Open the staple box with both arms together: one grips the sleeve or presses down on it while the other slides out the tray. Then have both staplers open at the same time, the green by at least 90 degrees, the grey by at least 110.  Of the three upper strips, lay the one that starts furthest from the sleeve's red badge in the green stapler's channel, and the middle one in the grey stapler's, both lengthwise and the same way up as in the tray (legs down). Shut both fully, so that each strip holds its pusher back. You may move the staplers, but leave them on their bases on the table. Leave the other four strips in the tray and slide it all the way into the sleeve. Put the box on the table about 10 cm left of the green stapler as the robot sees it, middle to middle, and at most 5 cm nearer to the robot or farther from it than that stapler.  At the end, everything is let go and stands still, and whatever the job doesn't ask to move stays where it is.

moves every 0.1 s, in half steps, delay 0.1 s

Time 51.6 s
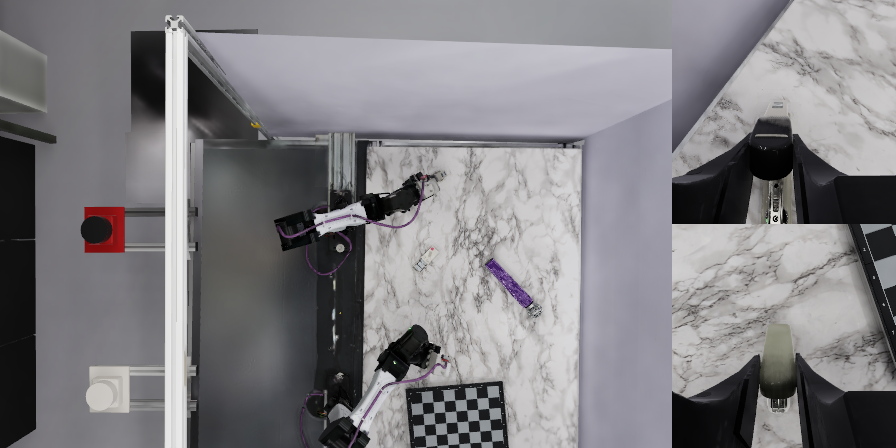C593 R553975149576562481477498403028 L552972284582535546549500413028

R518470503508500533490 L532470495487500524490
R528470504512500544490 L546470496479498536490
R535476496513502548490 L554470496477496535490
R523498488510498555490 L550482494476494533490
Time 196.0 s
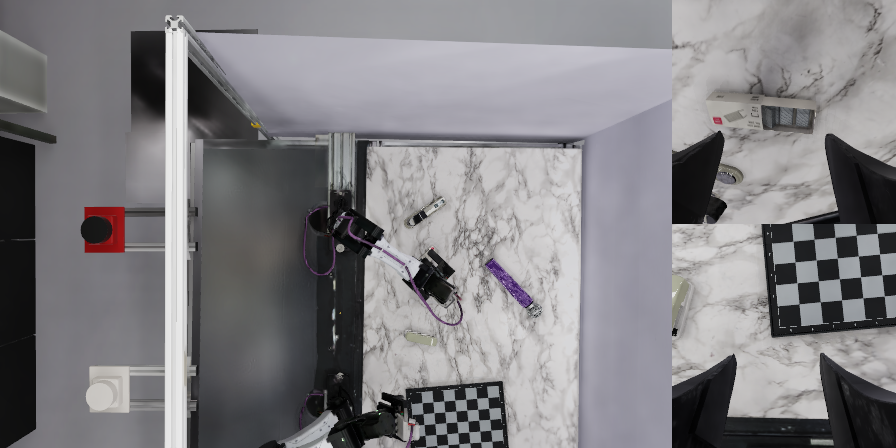C593 R528954111579562500500500400068 L548990214528596494433515427083

L500546500500502500500
L502540499
L507530496
L509520495497500495500
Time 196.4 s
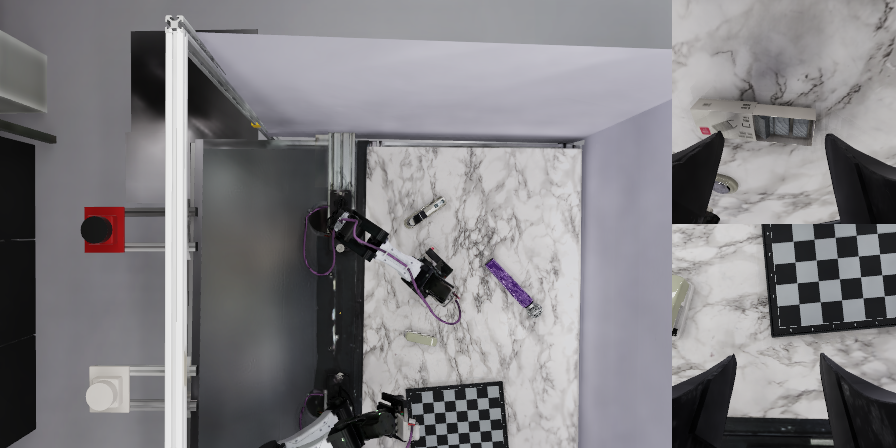C593 R528954111579562500500500400068 L547995215526596495433514427083

L509518495497500495500
L503516498
L502514499
L504510502500500496491
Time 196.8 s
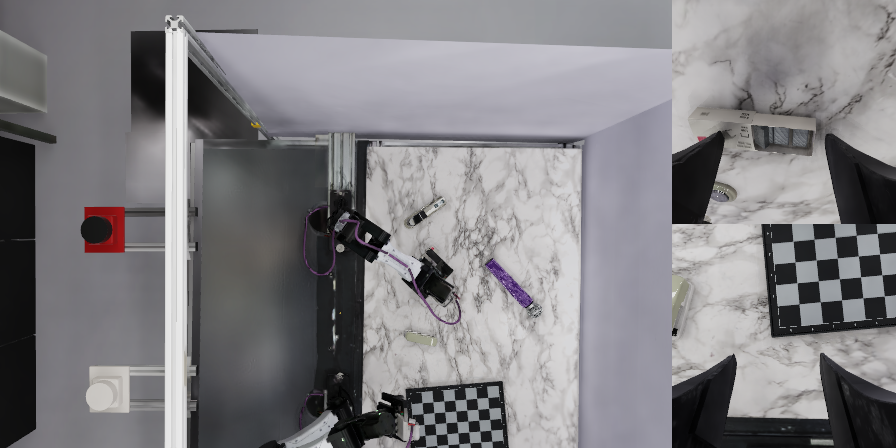C593 R528954111579562500500500400068 L547997214527596494433515427083

L509508507500500496491
L511506510500500496483
L512506512501500497489
L513506513502500496482
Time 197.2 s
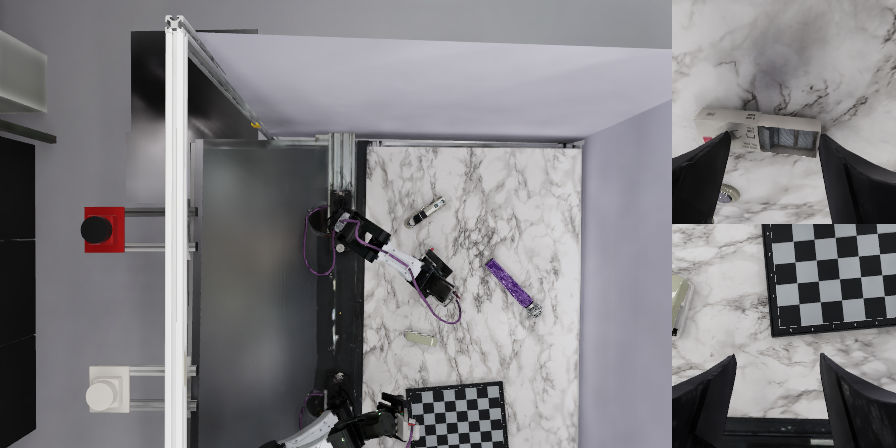C593 R528954111579562500500500400068 L548997215528596495433516428068

L512506512502500496489
L513506513502500496482
L512506512501500497489
L513506513501500497482
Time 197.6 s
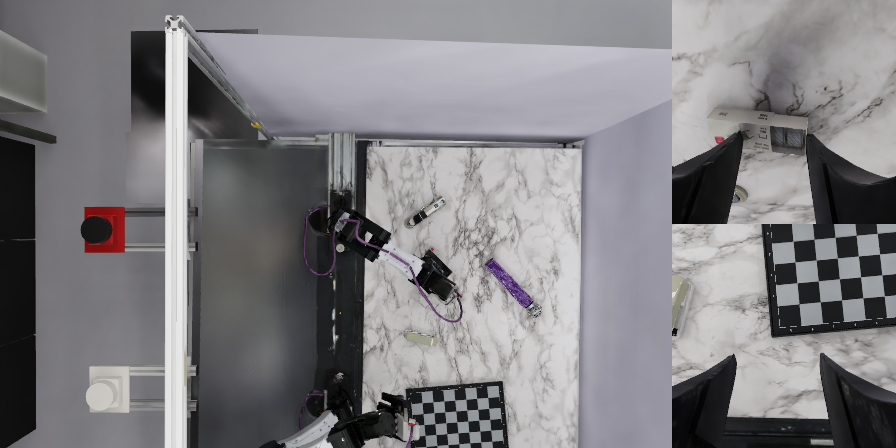C593 R528954111579562500500500400068 L550996217530595496433518428048

L512506512501500497489
L513506513501500497482
L512506512501500497489
L510506508499500498492
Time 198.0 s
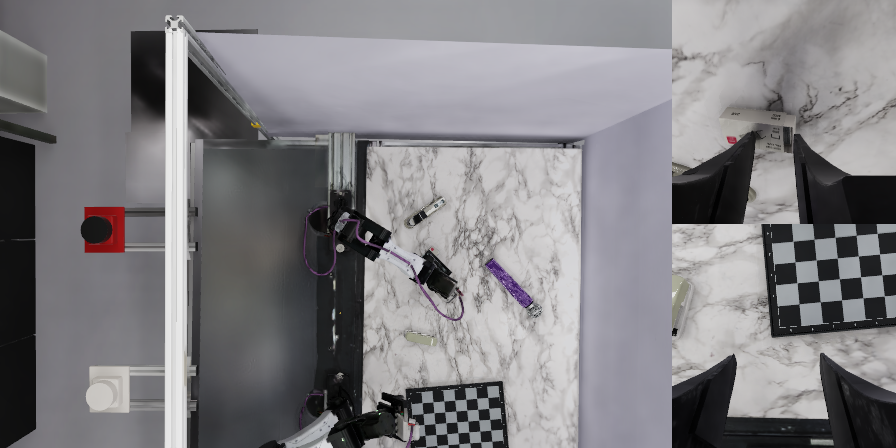C593 R528954111579562500500500400068 L552996219531595498433520429024

L505508504
L504508502
L504508502
L504496502
L504486502
L504474502498498501506
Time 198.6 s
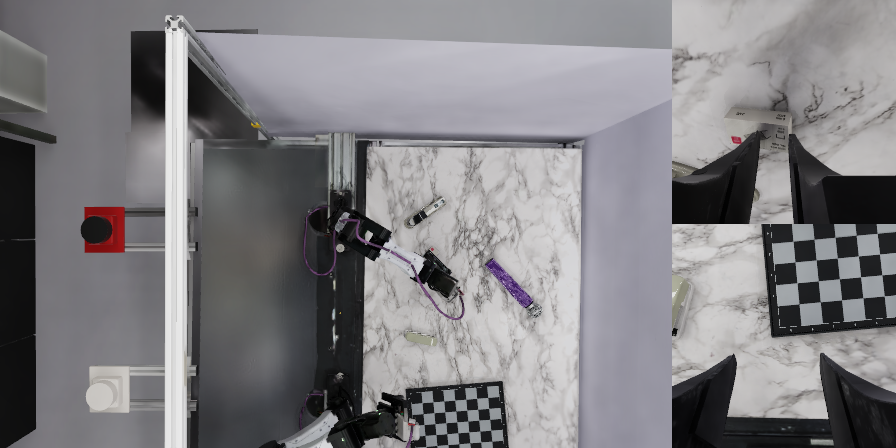C593 R528954111579562500500500400068 L552996219531595498433520429023

L504464502500498500506
L506466506491498505540
L508474509485500509540
L507482512481500511540
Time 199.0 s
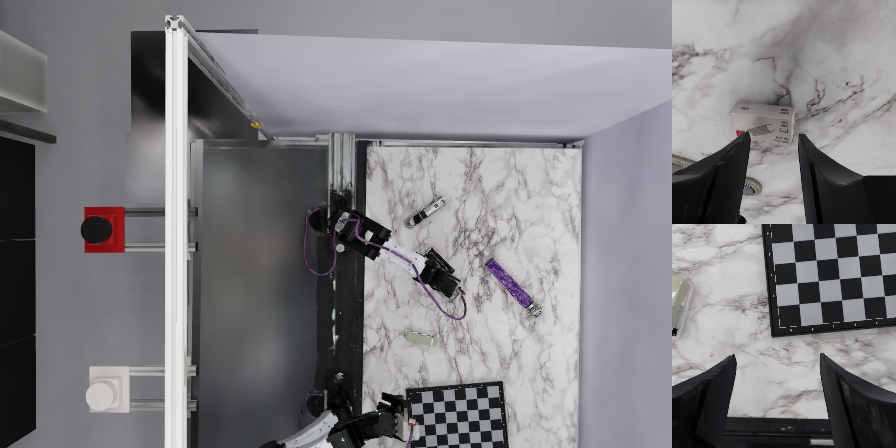C593 R528954111579562500500500400068 L553994220528596497433518428052

L506486510479502512520
L507488503476504514513
L504490500478504513500
L505492497483504510500
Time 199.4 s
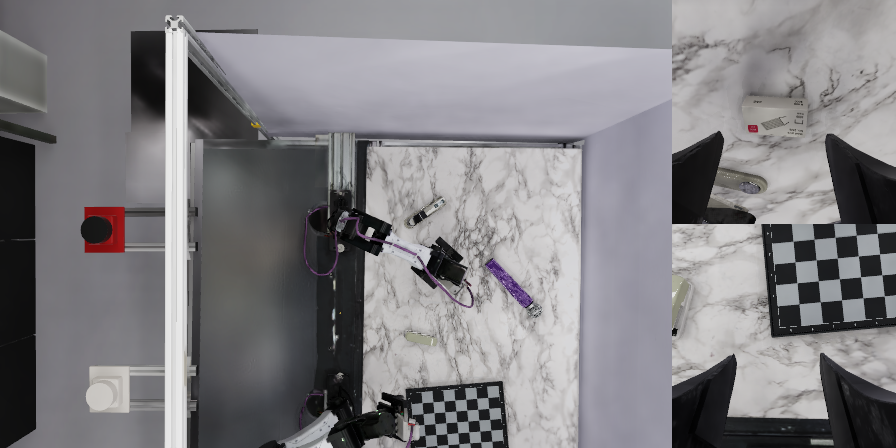C593 R528954111579562500500500400068 L554992224522597488434506425084

L498498492491504508500
L497498490494504506500
L497498490495504503500
L499496491
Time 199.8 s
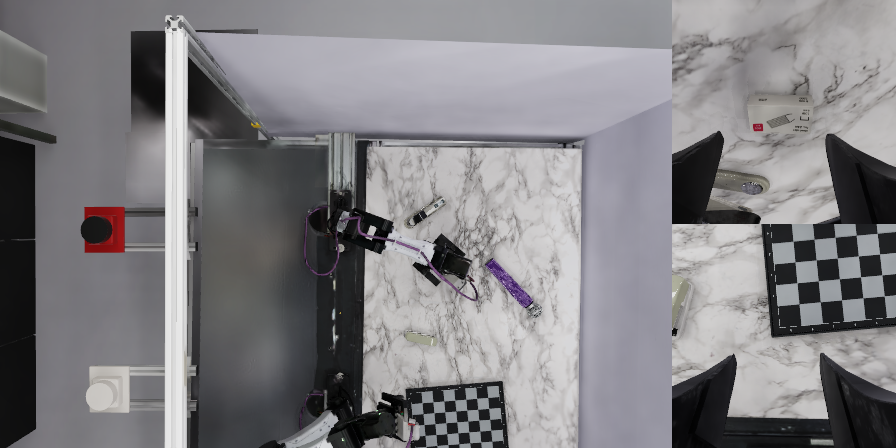C593 R528954111579562500500500400068 L554993224518597485433501425084

L500496493
L502496496
L502498496
L502498499
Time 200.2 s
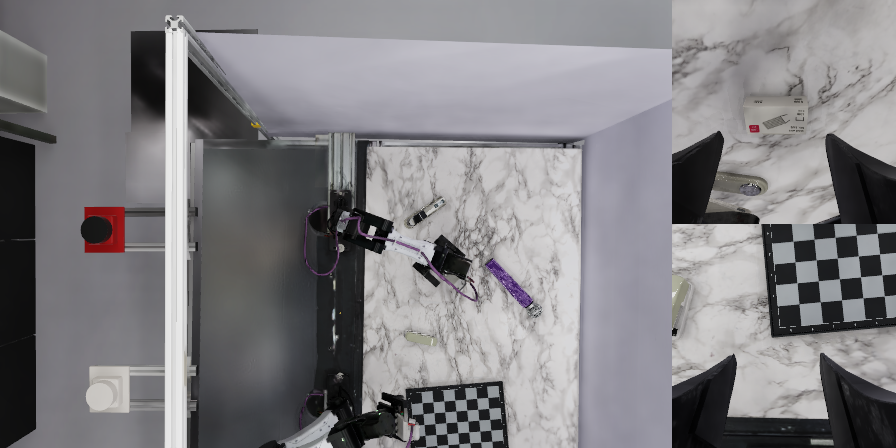C593 R528954111579562500500500400068 L554992223518597483433500426084

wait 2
L500510500
L499518498
L499526498
L499534498
L498540497500502500500
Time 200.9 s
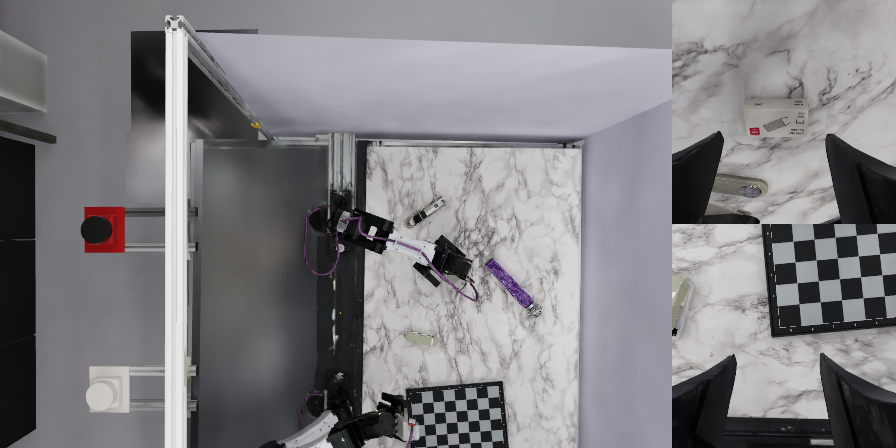C593 R528954111579562500500500400068 L554993223518597483433500426084

L496542498
L496534498500502500463
L498522497499502498463
L498514497499502498473
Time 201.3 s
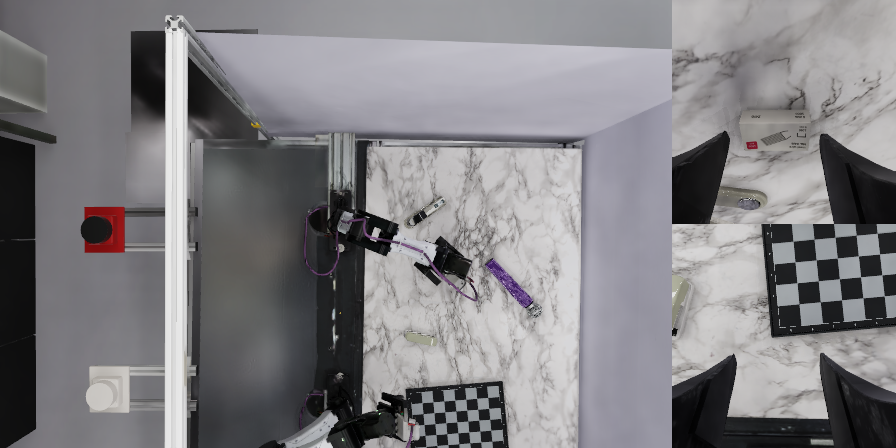C593 R528954111579562500500500400068 L554997223517597484432499426063

L496512498501502497495
L495512499499502498495
L495512499499502498495
L493512500500502500505
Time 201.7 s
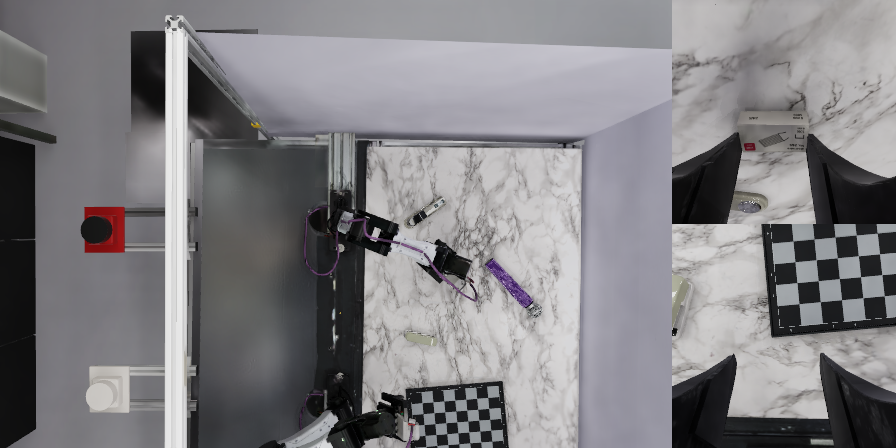C593 R528954111579562500500500400068 L555997223518597483432500427052

L493512500
L493510500
L493510500
L493512500
L494512501
L493504500
L493496500
L493476500
L494458501
L490450471
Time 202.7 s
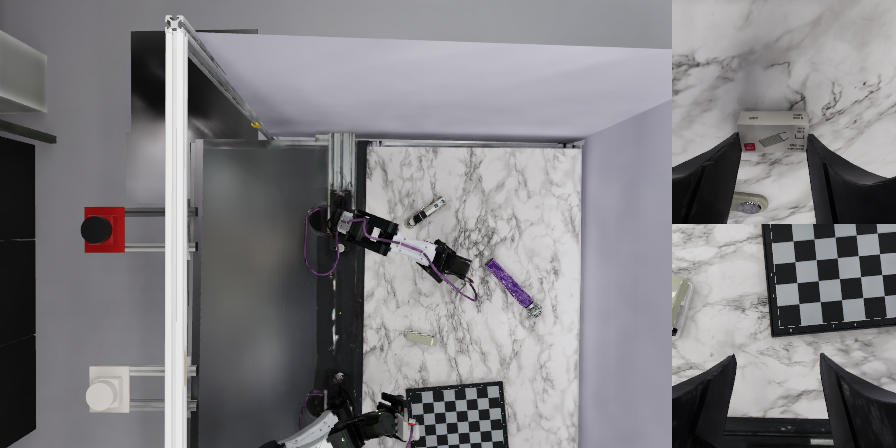C593 R528954111579562500500500400068 L554997223517597483432499427052

L487446443
L489448432
L486460427500494496500
L487470431501488497500
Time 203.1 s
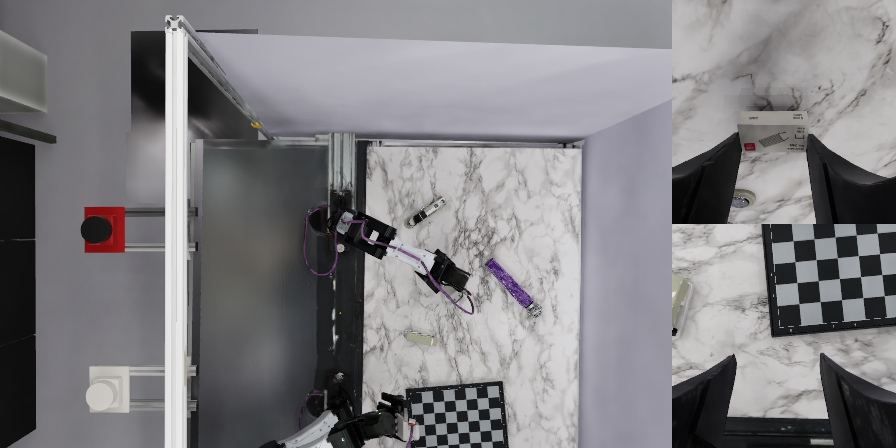C593 R528954111579562500500500400068 L552992212516597481427498431052

L490478436503486498500
L492484428503486498500
L492494428504486500500
L491500438505486501500
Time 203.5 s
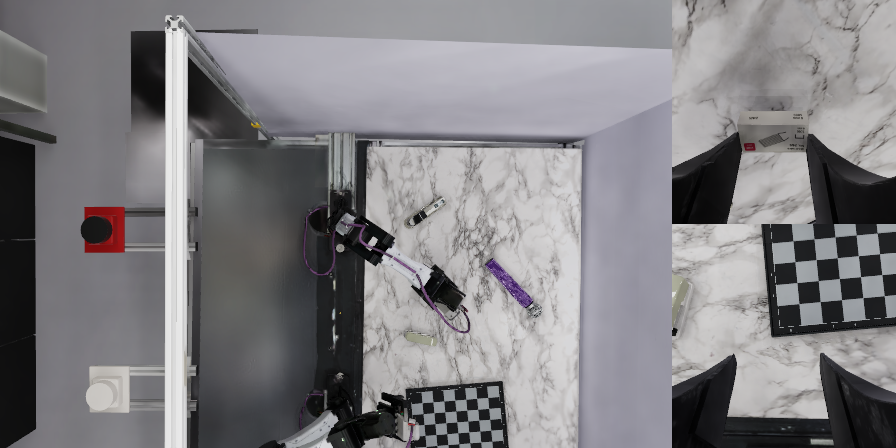C593 R528954111579562500500500400068 L550990200517596480427499431052

L490502433504486500500
L493502434504486500500
L496502435503486498500
L498508445503486498500
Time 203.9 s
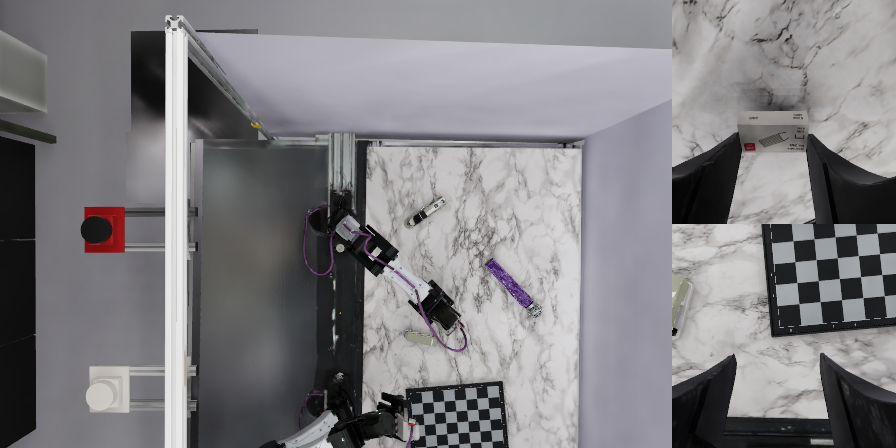C593 R528954111579562500500500400068 L548992189516597480427498431052

L500514461503486498500
L503514470503486498500
L508512474502488496500
L512506474501490495500
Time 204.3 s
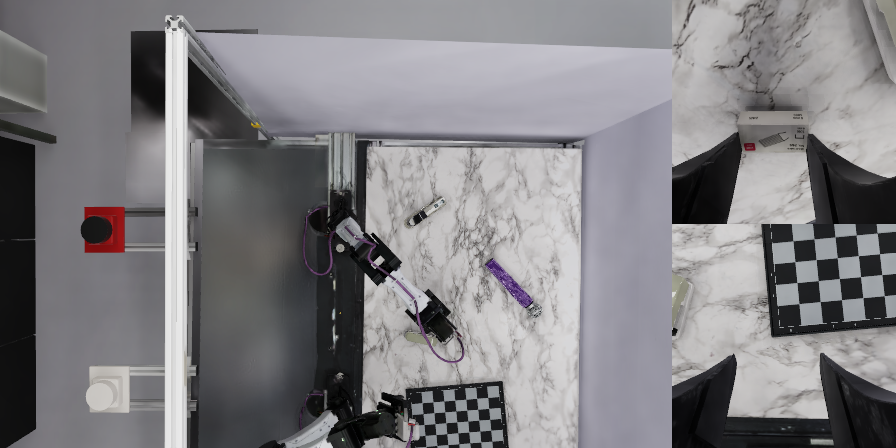C593 R528954111579562500500500400068 L545995183514597482428498430052

L515502475500490493500
L515500475498490492500
L515498479498490492500
L516500484498492492500
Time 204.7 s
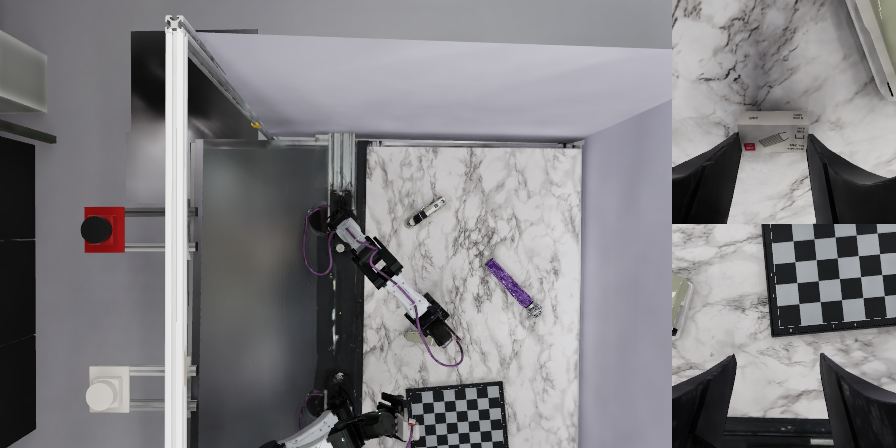C593 R528954111579562500500500400068 L545997180514598483429498430052

L516504488499492494500
L516508488499492494500
L516510488499492494500
L516510488499494494500
L516510488499494494500
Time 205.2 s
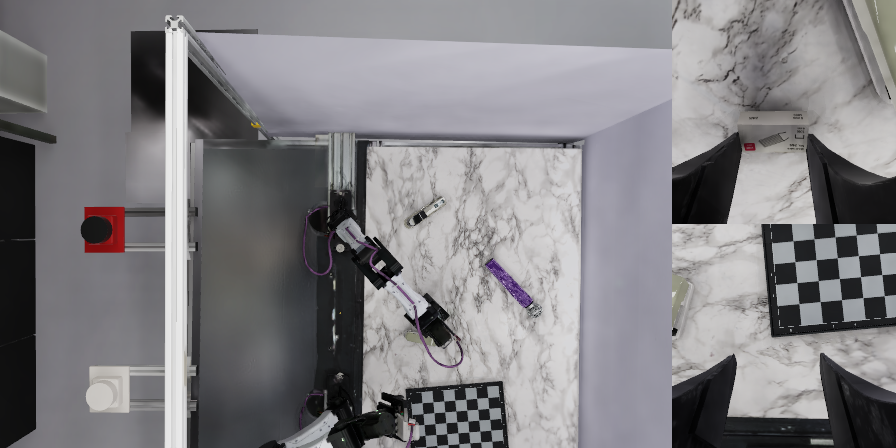C593 R528954111579562500500500400068 L545997180515597484429499429052

L516510488497494495500
L516510488497494495500
L516510488497494495500
L514510489497494495500
L514510489497494495500
L514510489499494494500
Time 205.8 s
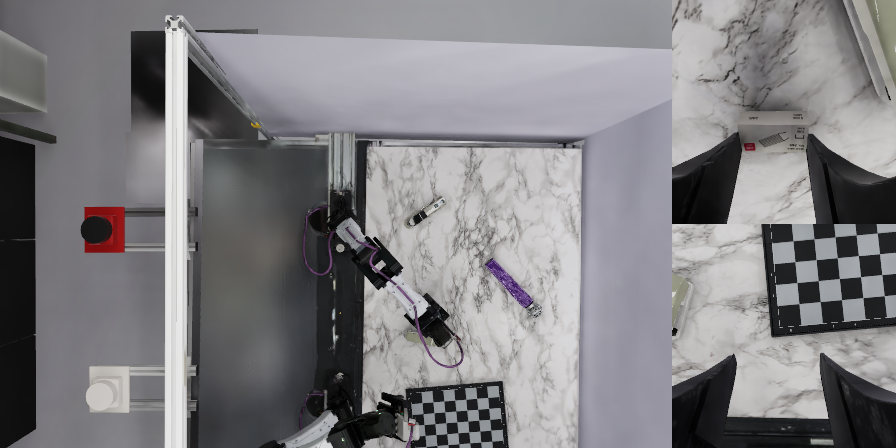C593 R528954111579562500500500400068 L545997180515597484430499429052

L514510489499496494515
L514510489497496495515
L514508492498496497512
L508496498
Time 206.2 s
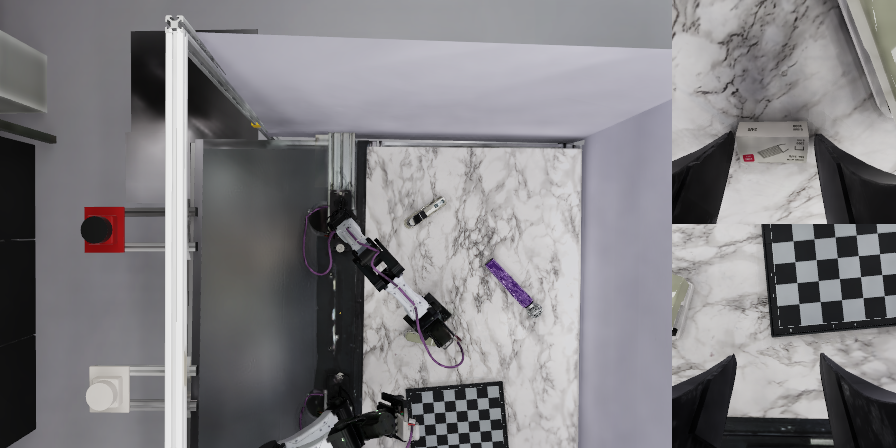C593 R528954111579562500500500400068 L546999179516597483430499428066

L506492499
L504492500
L504492500
L501492502
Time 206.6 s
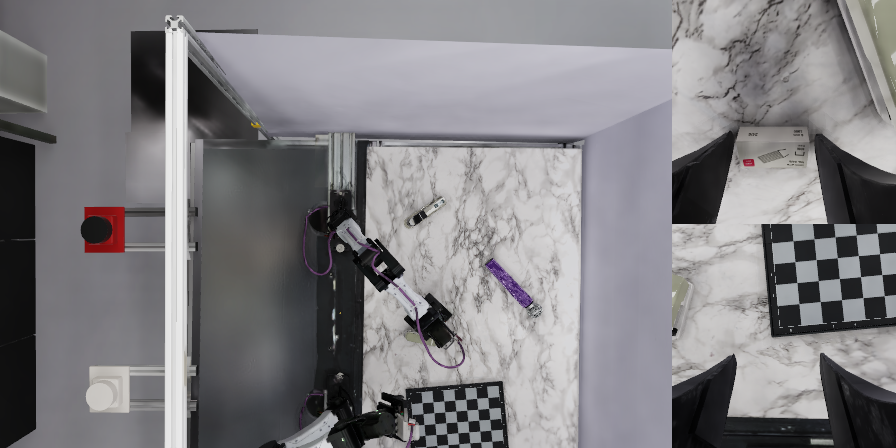C593 R528954111579562500500500400068 L546999178517597483431499428066

L501494502
L498482504
L497468507
L497438507
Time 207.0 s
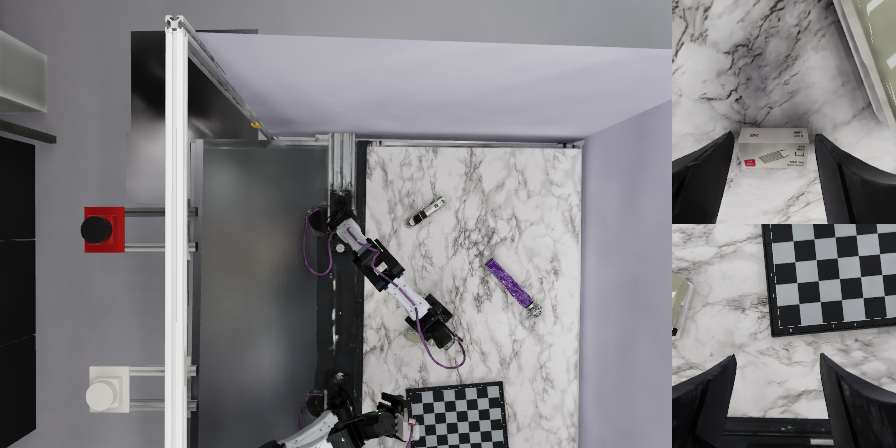C593 R528954111579562500500500400068 L547998178518597482431499427066

L495410508
L493388509
L491374512
L485404518
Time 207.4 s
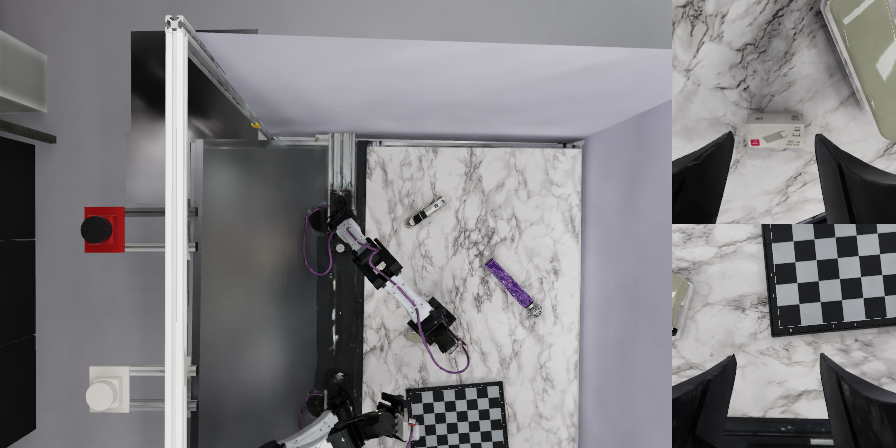C593 R528954111579562500500500400068 L548989176518597482431499427066

L481440523
L478476525508500505500
L481490523508500505500
L486488515
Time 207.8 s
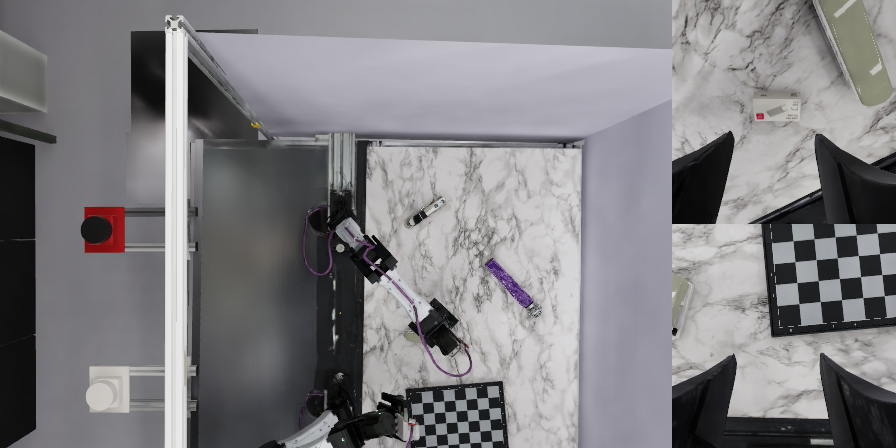C593 R528954111579562500500500400068 L548980177518597482431500427066

L490488511
L491488508
L496488505
L497488502
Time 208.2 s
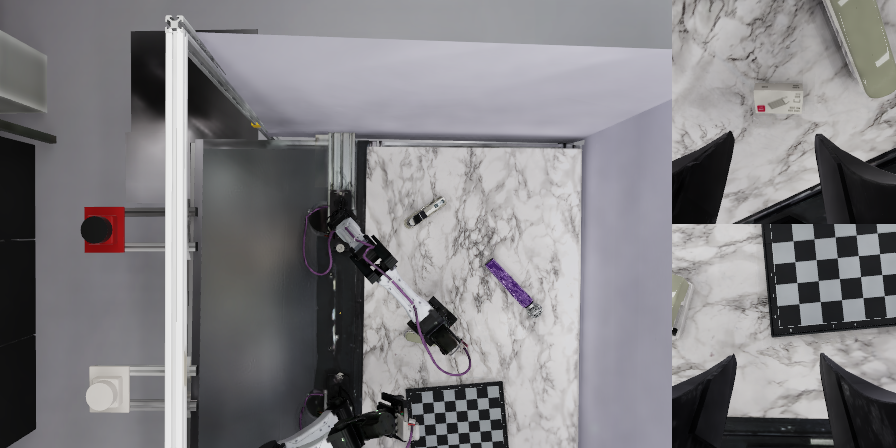C593 R528954111579562500500500400068 L547980178517597484432500427066

L499492498
hold
hold
L500506500
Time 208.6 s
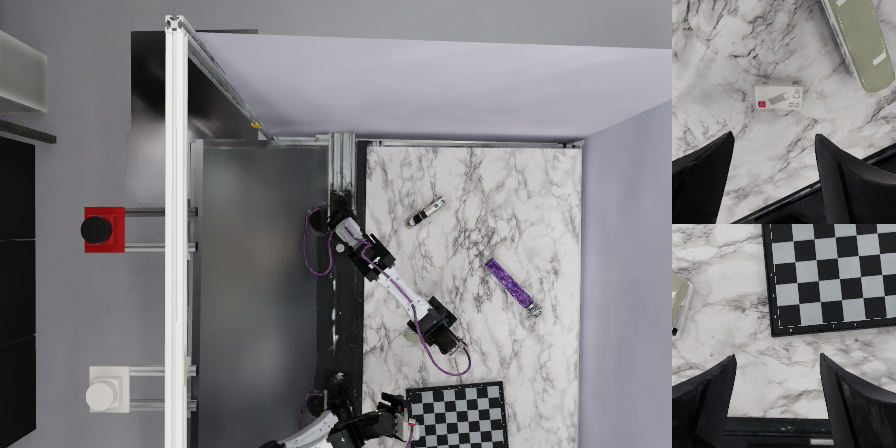C593 R528954111579562500500500400068 L547978178518597483431500427066

L500506500
L500506500
L500506500
L500504500
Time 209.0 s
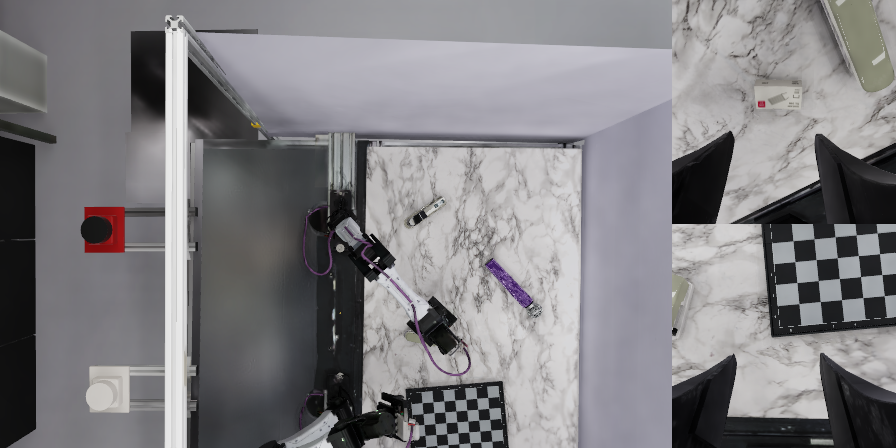C593 R528954111579562500500500400068 L547978178518597483431500427066

L500504500
L500504500
L500504500
L500504500
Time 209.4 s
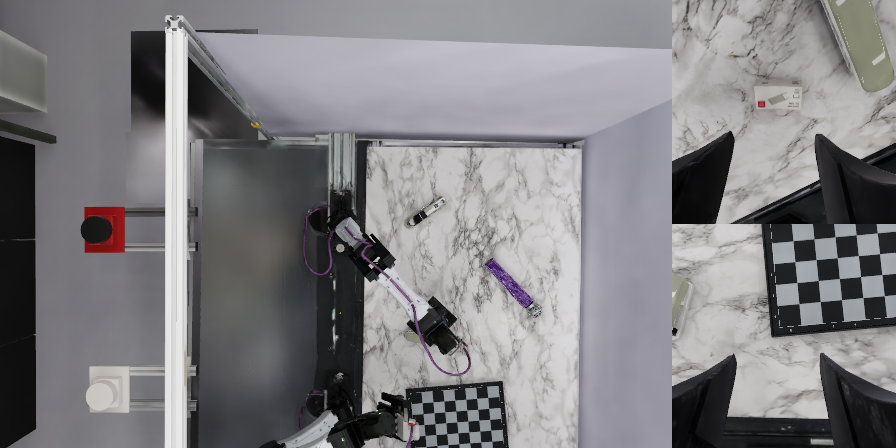C593 R528954111579562500500500400068 L547978178518597483431500427066

L500504500
L500504500
L500504500
L500504500
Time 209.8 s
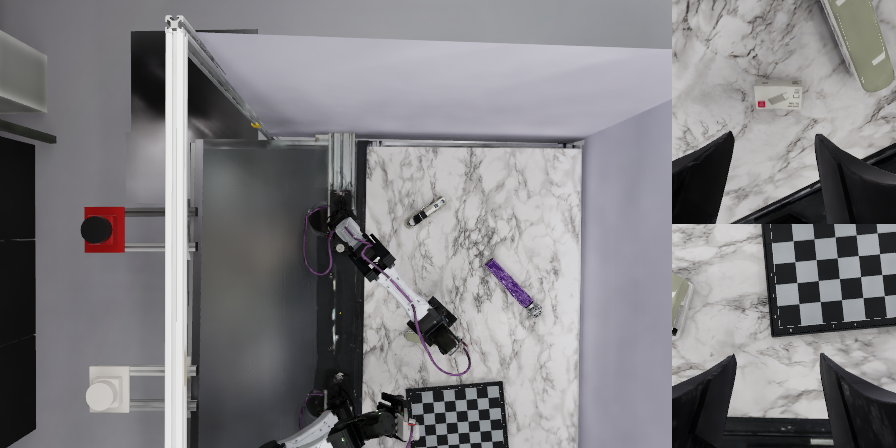C593 R528954111579562500500500400068 L547978178518597483431500427066

L500504500
L500504500
L500504500
L500504500
L500504500
L500504500
done
